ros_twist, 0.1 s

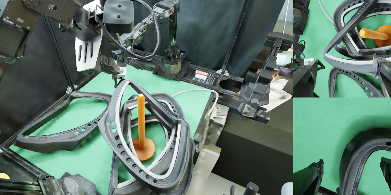R 169 -81 120, 16 9 -98, -69 73 -4, 65. L -89 203 487, -21 -63 -75, -41 75 -52, 67. Camera -335 523 723, 34 -65 -68, -89 -47 1

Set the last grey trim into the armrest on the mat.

right_twist: {linear: {x: -0.064, y: -0.044, z: 0.001}, angular: {x: -0.01, y: 0.07, z: 0.07}}
right_gripper: {position: 0.066}
left_twist: {linear: {x: 0.000, y: 0.000, z: 0.000}, angular: {x: 0.00, y: 0.00, z: 0.00}}
left_gripper: {position: 0.068}
